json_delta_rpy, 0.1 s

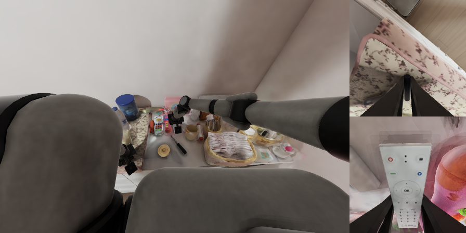R 551 57 28, 25 7 -97, -17 99 3, 37. L 283 306 24, 0 -1 -100, -65 76 -1, 9. Base. Camera 65 60 604, 70 0 -72, 0 -100 1

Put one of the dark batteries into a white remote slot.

{"right": {"position": {"x": -10.4, "y": 1.4, "z": 25.0}, "rotation": {"roll": 0.1, "pitch": 0.1, "yaw": 0.3}, "grip": 0.00}, "left": {"grip": 0.06}}
